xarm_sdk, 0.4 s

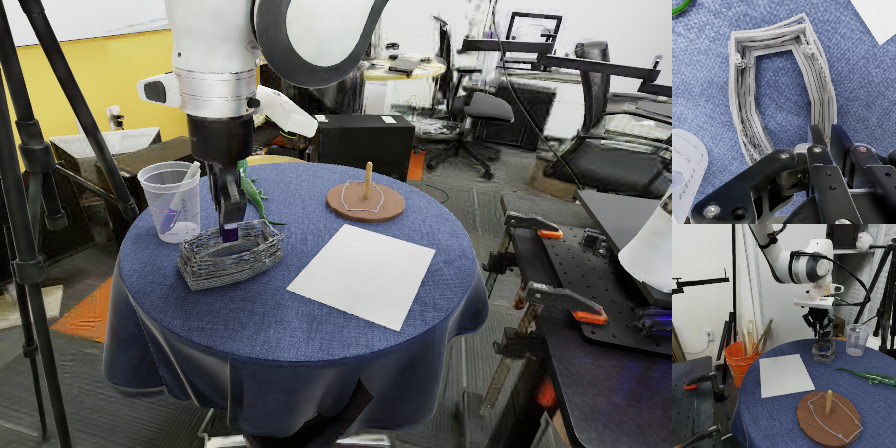R 637 130 81, 2 -1 -100, -60 80 -2, 13. Camera 413 556 378, 15 -84 -52, -98 -21 6
arm.set_servo_cartesian([636.5, 130.4, 80.5, -178.8, 0.5, -143.2])
arm.set_gripper_position(123)

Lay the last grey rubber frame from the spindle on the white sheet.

arm.set_servo_cartesian([587.4, 12.7, 130.9, -180.2, 0.1, -127.5])
arm.set_gripper_position(131)
